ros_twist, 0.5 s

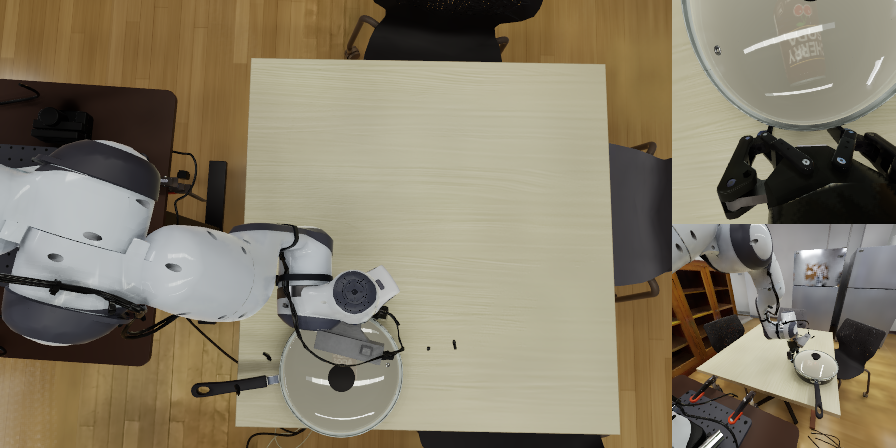R 623 -172 39, 5 -16 -98, -98 16 -8, 87. Camera 574 -84 1103, -1 10 -99, 100 6 0

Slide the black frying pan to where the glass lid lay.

twist: {linear: {x: 0.000, y: -0.001, z: 0.000}, angular: {x: 0.00, y: 0.00, z: 0.00}}
gripper: {position: 0.087}
